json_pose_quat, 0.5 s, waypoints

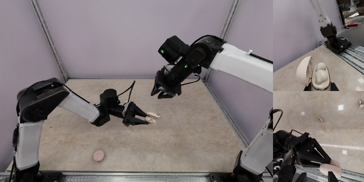R 235 -87 279, 21 45 -87, -8 -88 -47, 27. L 193 -48 173, -36 -93 -1, -87 34 -37, 23. Camera -179 -11 642, 77 1 -64, 1 -100 -1
{"right": {"position": [0.235, -0.087, 0.279], "rotation": [0.239, -0.964, 0.063, -0.094], "gripper": 0.027}, "left": {"position": [0.193, -0.048, 0.173], "rotation": [0.494, 0.287, -0.652, 0.499], "gripper": 0.023}}

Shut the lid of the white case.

{"right": {"position": [0.207, -0.080, 0.255], "rotation": [0.241, -0.956, 0.127, 0.113]}, "left": {"position": [0.183, -0.047, 0.181], "rotation": [0.495, 0.258, -0.667, 0.494], "gripper": 0.017}}
